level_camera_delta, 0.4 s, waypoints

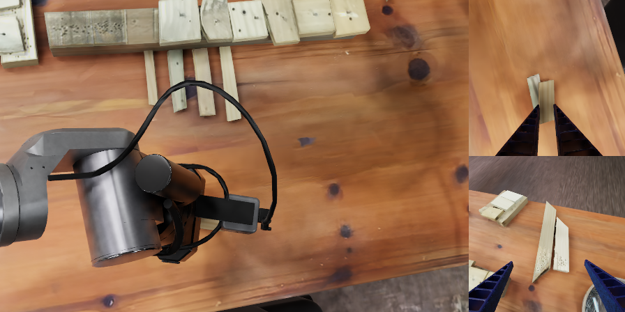R 422 656 418, -33 61 72, 91 -1 42, 103. L 85 826 37, 42 91 -5, -11 0 -99, 22. Camera 844, 16 98 15, 99 -16 0

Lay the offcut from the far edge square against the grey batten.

L501499499500500500478
